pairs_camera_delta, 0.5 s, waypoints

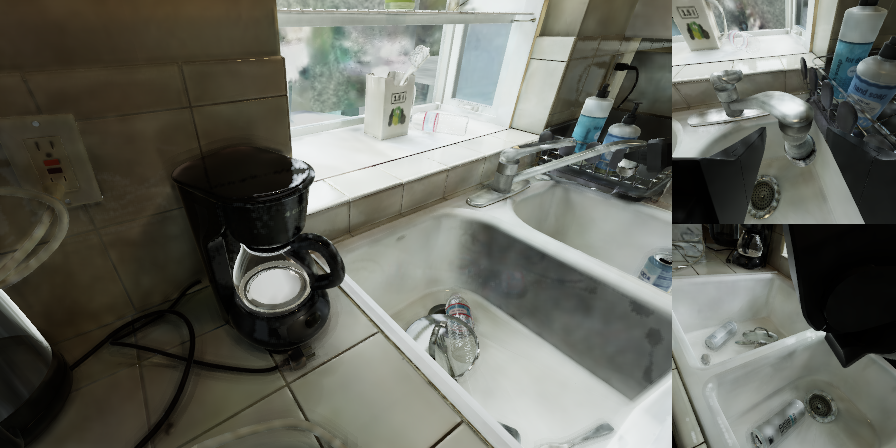R 662 -152 708, -33 -12 93, 93 -19 31, 55. Camera 411, 0 -84 -54

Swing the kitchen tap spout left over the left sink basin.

position x=-6 y=-2 z=+18 rotation rx=-0.3 ry=-0.1 rz=+0.1 grip=-12
